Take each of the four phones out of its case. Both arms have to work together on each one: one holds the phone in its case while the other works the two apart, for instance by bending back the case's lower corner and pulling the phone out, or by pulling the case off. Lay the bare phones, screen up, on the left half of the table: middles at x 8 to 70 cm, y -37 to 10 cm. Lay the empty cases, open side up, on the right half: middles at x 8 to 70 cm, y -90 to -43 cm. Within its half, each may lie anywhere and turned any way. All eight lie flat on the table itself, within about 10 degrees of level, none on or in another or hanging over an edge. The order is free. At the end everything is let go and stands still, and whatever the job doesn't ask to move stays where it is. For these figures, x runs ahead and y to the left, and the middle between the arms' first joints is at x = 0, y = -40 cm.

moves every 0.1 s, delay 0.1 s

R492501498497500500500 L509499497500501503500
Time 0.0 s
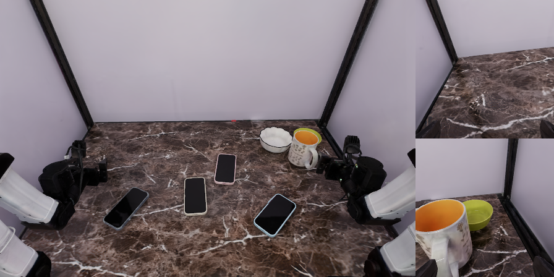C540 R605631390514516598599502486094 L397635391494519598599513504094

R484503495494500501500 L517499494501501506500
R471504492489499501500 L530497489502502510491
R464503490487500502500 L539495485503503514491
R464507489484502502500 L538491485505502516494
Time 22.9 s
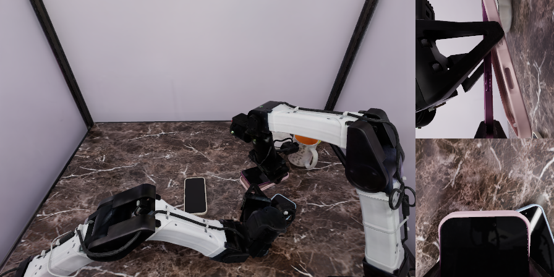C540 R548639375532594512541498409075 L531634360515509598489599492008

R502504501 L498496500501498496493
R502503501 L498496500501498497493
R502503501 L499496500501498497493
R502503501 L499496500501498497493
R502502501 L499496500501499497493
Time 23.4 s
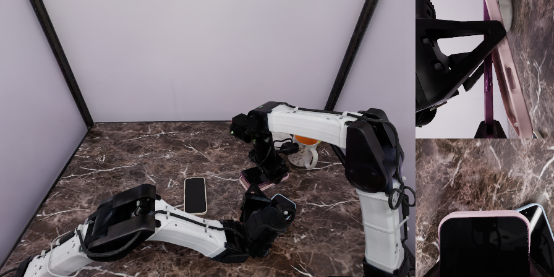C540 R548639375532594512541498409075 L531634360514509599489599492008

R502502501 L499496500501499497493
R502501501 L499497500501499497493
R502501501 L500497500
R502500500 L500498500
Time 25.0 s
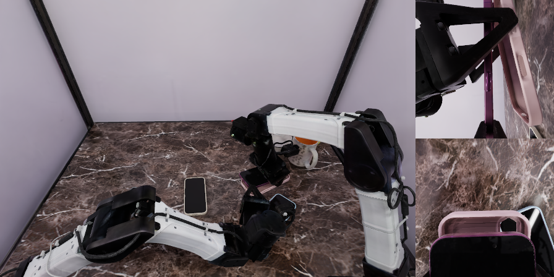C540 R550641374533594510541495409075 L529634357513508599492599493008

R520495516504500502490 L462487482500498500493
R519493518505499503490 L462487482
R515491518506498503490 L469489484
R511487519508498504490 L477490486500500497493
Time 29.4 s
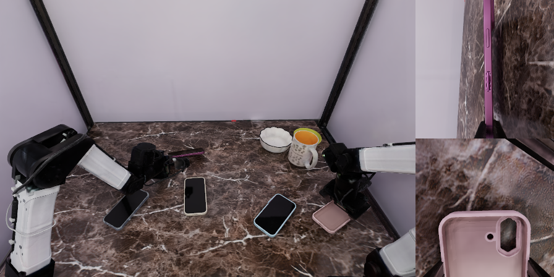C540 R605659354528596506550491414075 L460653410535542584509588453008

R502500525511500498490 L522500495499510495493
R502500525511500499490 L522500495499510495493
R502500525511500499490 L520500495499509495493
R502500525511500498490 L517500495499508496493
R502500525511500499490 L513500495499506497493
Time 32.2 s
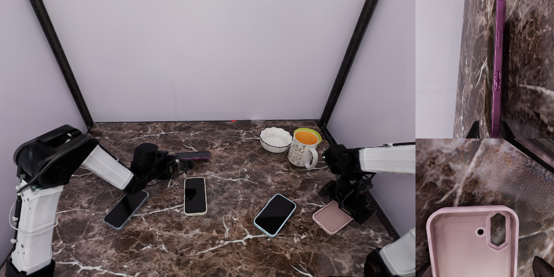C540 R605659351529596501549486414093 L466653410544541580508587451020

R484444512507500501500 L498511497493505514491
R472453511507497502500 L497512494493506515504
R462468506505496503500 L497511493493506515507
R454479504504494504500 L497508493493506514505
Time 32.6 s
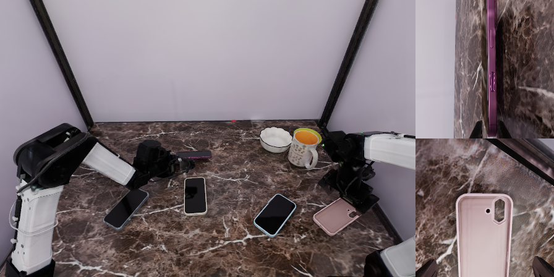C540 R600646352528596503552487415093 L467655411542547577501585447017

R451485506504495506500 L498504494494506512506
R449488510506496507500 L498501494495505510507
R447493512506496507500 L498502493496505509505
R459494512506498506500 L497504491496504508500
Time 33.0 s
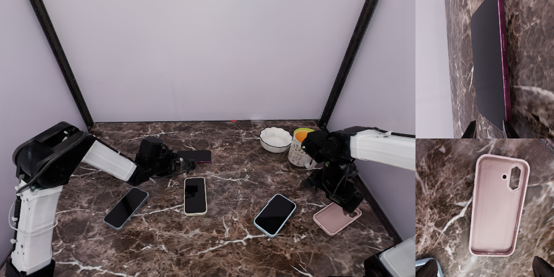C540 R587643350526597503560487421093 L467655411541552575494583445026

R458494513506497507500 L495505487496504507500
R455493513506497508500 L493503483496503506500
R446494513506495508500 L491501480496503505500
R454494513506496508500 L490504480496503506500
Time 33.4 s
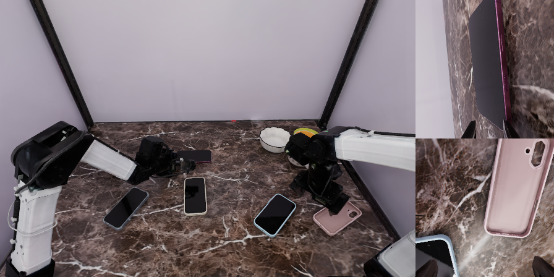C540 R576644350523597503564487425093 L467655410541553574492583445026

R454494512506497508500 L488504477495503506500
R452494513506496509500 L487503475495503506500
R444493513506494510500 L486501472495503506500
R445494512506494510500 L490487474496502506500
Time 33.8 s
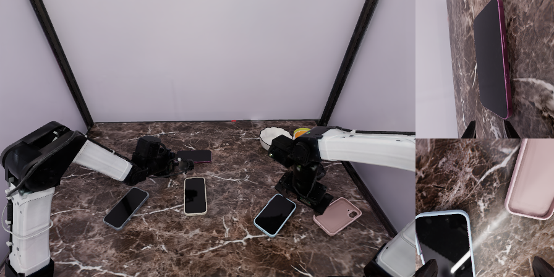C540 R563645349520598504570489430093 L465651407541552575492584446026

R451494512506496510500 L495476477497502506500
R455494513506497509500 L497471478496501506500
R464493514506499509500 L504479470499499507496
R472493514507499508500 L510490464501497507500
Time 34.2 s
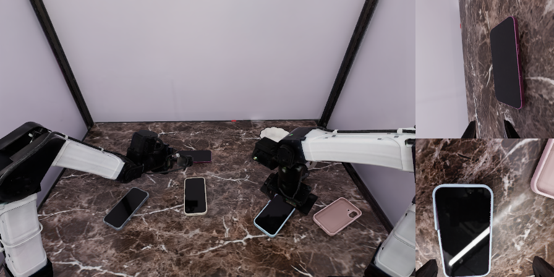C540 R555645349517598504574490433093 L467640403543549576492585449026

R480492513507500507500 L516499459503495506500
R482491513507500507500 L506511466500495507500
R482491513507500507500 L502510470502493505500
R482491513507500507500 L502503473505491504500
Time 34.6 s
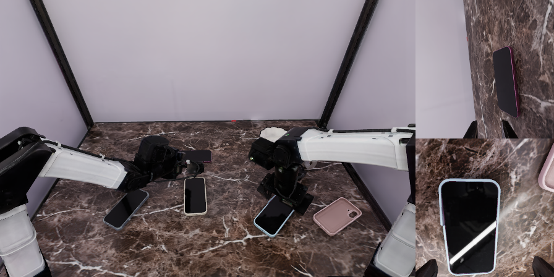C540 R553646349516599504574490433093 L476636393543546577490588453023

R484492511506500506500 L507499467508490503500
R488494508504500505500 L507499471506493503500
R494497504502500503500 L506498472507492502500
R498498502 L502498475508490502500
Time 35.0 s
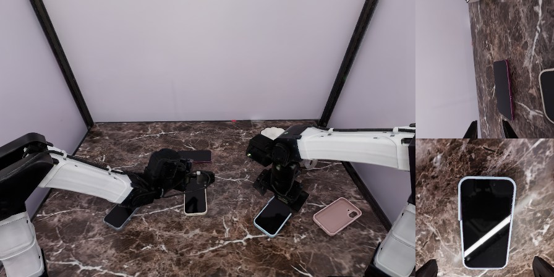C540 R549644352512599508574497433093 L484634383540540582492591459023

L505500470509489503500
L504505474507492504500
L504509475507491505500
L503512478507489506500
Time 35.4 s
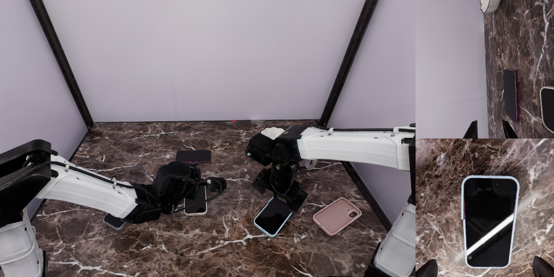C540 R549644352511599509574498433093 L490629374538530587498595469023

L507511473508489506500
L508509477506492506500
L509502478508491504500
L509499480509489504500
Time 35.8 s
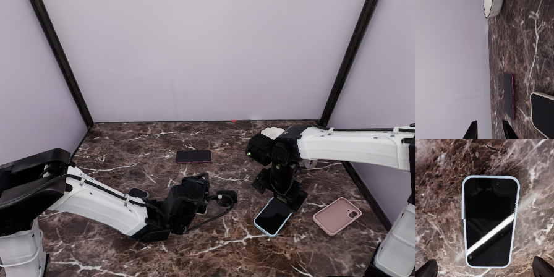C540 R549644352511599509574498433093 L496629365534524591498597476023

L513500475511489504500
L510504478508492506500
L508504478509492507500
L505502483509490508500
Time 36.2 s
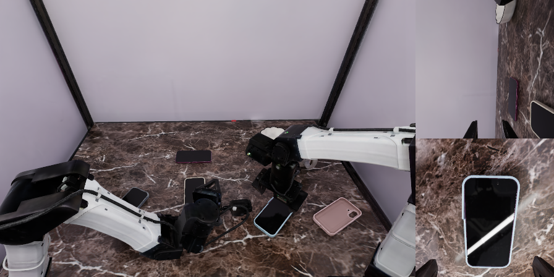C540 R549644352511599509574498433093 L503627355530514594504599485023

L508501482509490508500
L509504480508492509500
L503506486506494510500
L500507492505494510500
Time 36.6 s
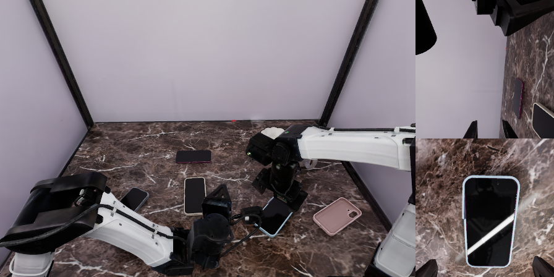C540 R549644353510599509574498433093 L508624350525506597506599492023

L499508495504494510500
L501508494504495510500
L502510492503496510500
L502511492503497511500
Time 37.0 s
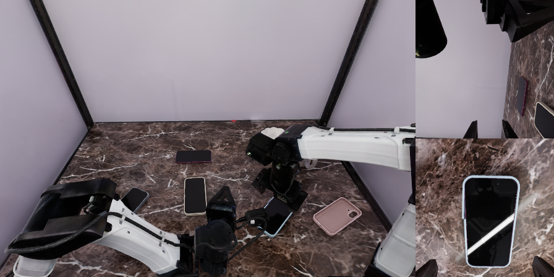C540 R549644353510599509574498433093 L509623347521502598508600496023

L502511494503497511500
L502511495503497511500
L502512496503498511500
L500512497502498511500
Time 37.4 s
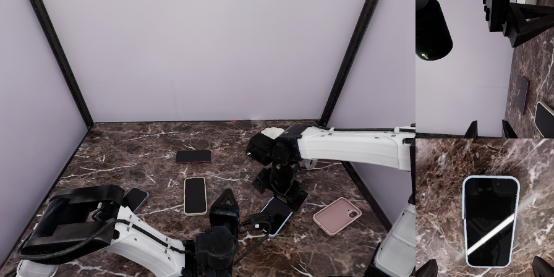C540 R549644353510599509574498433093 L511622345519500598508600499023

L499512499501499511500
L499512500501499511500
L500512500500499511500
L500513500500499511500
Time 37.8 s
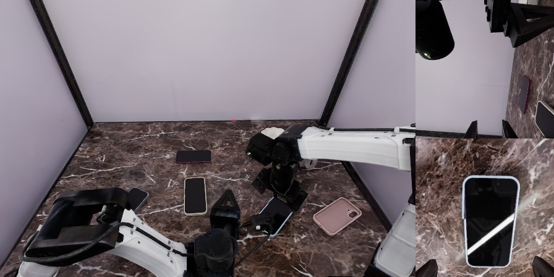C540 R549644353510599509574498433093 L511622344518499598508600500023

L500513500500500511500
L500512500500500510500
L500509500500500508500
L500506500500500505500
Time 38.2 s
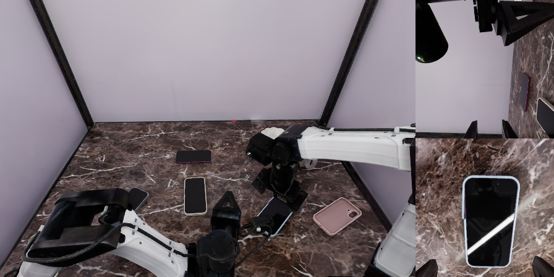C540 R549644353510599509574498433093 L511624344517500598501600500023

L500503500
hold
hold
hold
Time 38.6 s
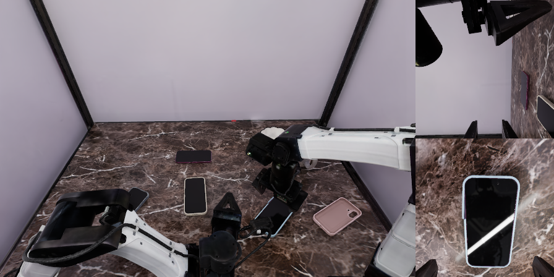C540 R549644353510599509574498433093 L511625344517500598497600500023

hold
R505508502500501500500
R510517505500502500500
R514526507500503500500
R517532507499504499500
R514531506
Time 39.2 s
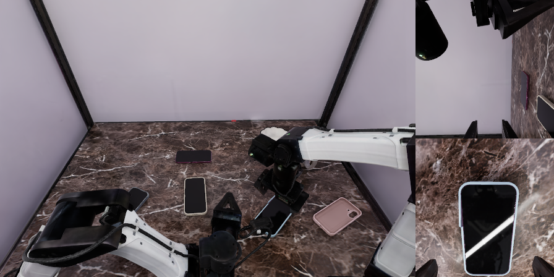C540 R551647354511599509573498431093 L511625344517500598497600500023

R509526505
R506526503
R505526501
R505525500
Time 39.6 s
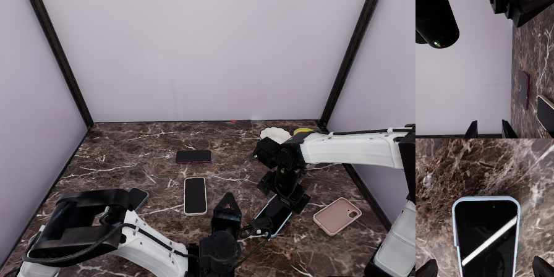C540 R554652356510599510571500430093 L511625344517500598497600500023

R505523498
R505521498
R505521498
R505522497498501498500
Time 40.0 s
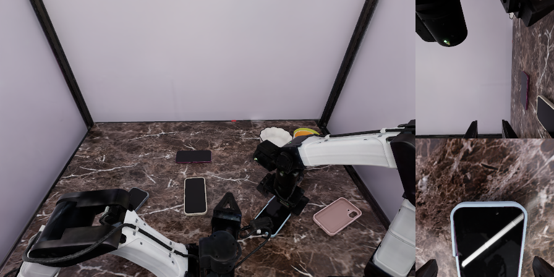C540 R554655357509599510572500430093 L511625344517500598498600500023

R506523497497501498500
R505519496497501498500
R505516496497501498500
R505514495498500498500
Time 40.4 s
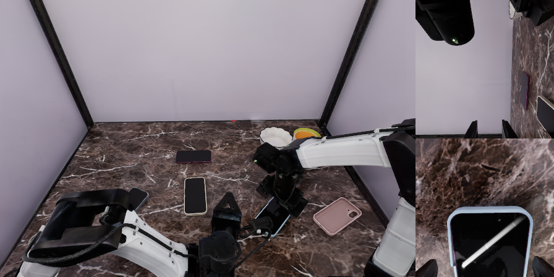C540 R554657357510599510571500430093 L511625344517500598498600500023

R505513495497500498500
R505513494497500498500
R505511495497500498500
R503507497
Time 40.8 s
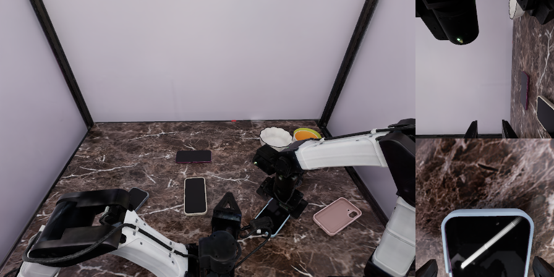C540 R555660356511599508571498430093 L511625344517500598498600500023

R501503499
hold
hold
hold
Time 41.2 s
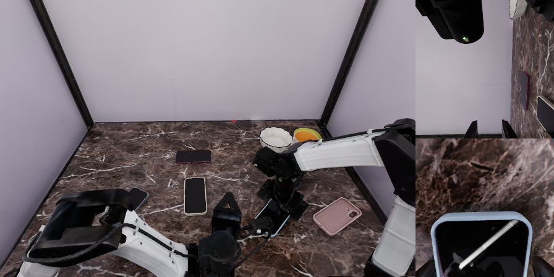C540 R555661356511599508571497430093 L511625344517500598498600500023

R500499500500500500462
R500499500500500500462
R500499500500500500476
R500499500500500500481
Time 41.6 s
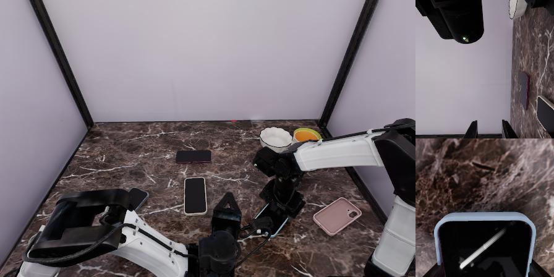C540 R555661356511599508571498430075 L511625344517500598498600500023

R501499500500500500481
R501499500500500500481
R500490500 L502501501
R500480500 L504502503
R498466502500502500490 L507504504
R495452505501503501490 L511505506
R491445508503504502490 L513503508
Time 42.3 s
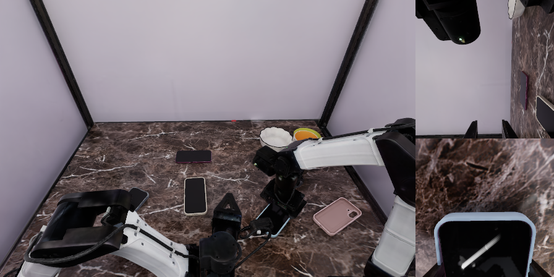C540 R555658355513599506571495430075 L511626344517500598497600500023

R483451514503510502490 L514502510
R477462518501515501490 L515503512
R476474519500518500490 L514504512
R475485517499518499490 L512505513
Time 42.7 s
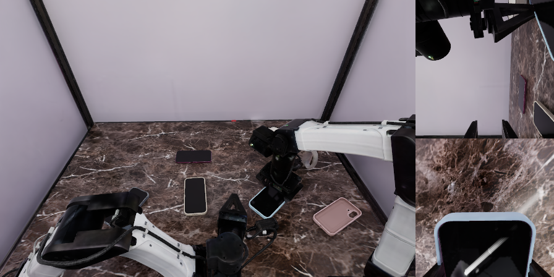C540 R550645363510599509566500425075 L515627345517500599499600500023

R479490510498517498490 L509505513
R480488507499515499490 L508503511
R482487507500514500490 L508502510
R485488504500511500490 L507501509
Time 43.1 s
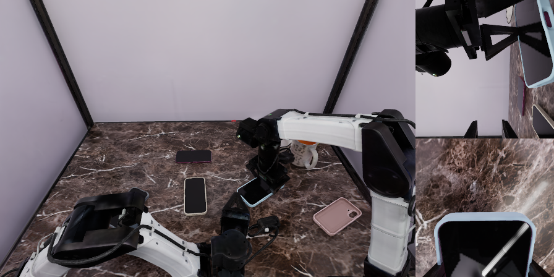C540 R543643369513599506555498416075 L516629347516500599498600500023

R487490502500509500490 L507501509
R488491501500508500490 L506501509
R489491501500507500490 L505501509
R488491501500507500490 L505501508
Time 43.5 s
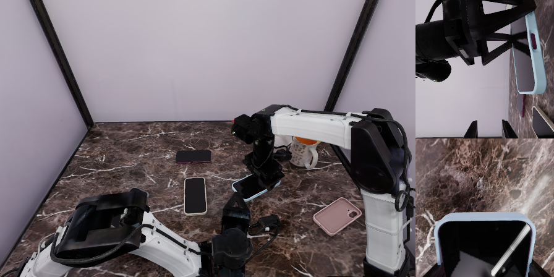C540 R541642371513599504548497412075 L517630348516500599498600500023

R488491502501506500490 L505501508
R488491501501506500490 L505501508
R490492499501504500490 L505500508
R493492497501503500490 L505500507
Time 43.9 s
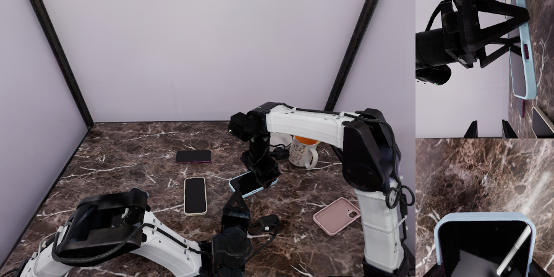C540 R539642373514599504544497410075 L517630349517500599497600500023

R494492496 L505499507
R495492496 L505499506
R495492497 L505499506
R494492498 L504499505
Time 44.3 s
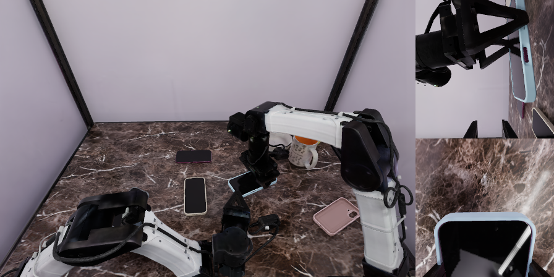C540 R539642373514599503542497409075 L517630349517500599497600500023

R495493498 L503500503
R497495499
R500498499
hold
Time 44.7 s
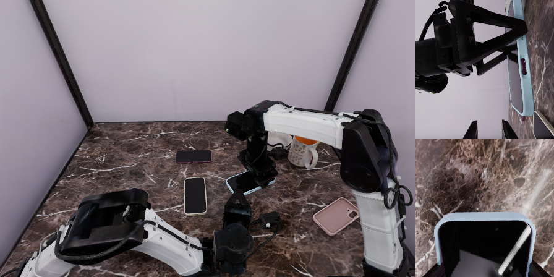C540 R537640372514599504542498409075 L518630351517500598497600500023

hold
R500499501
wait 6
L500503504500500498493
L500506507499501498493
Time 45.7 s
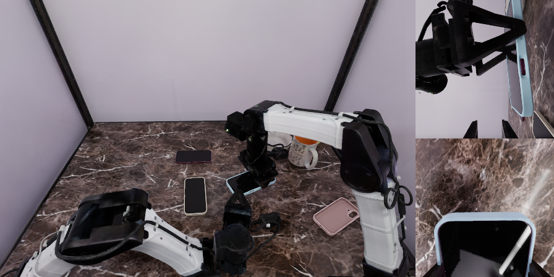C540 R537640372514599504541497409075 L518630351517500598497600500022

L501506506
L501506507499501498493
L501507507499501498493
L502509507498502499495
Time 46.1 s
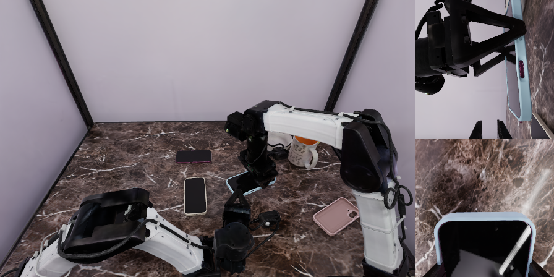C540 R537640372514599504541497409075 L519631352518501598500600499013

L502509507
L502509507498501499500
L502508507
L502507505
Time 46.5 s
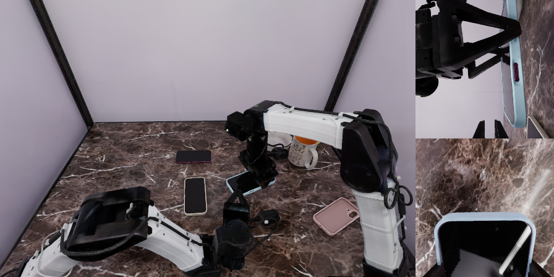C540 R537640372514599504541498409075 L519633354518502598501600498010

L501505503
L501503501
hold
hold
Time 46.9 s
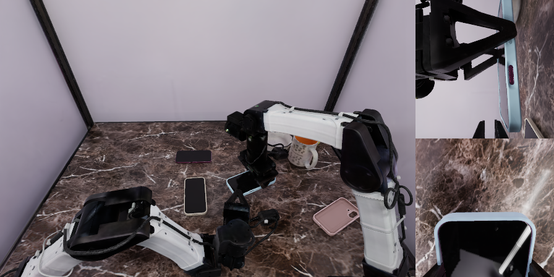C540 R537640372514599504541498409075 L519635355518502598502600497010

hold
hold
hold
hold
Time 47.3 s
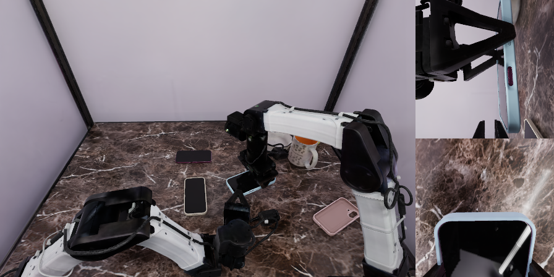C540 R537640372514599504541498409075 L519635355519503598501600497010

hold
hold
L499500501500501499540
L499500501500501499540
L499500500500500499540
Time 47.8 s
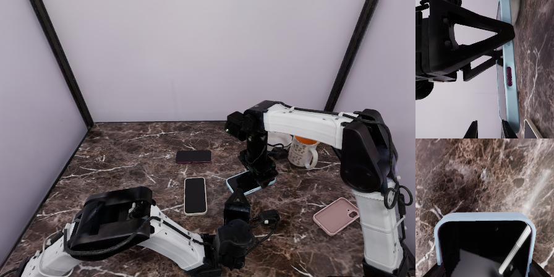C540 R537640372515599505541498409075 L520635355519503598502600497035

R500500497 L499501500500500500516
R500500497 L499501500500500500511
R500500497 L499501500
R500500498
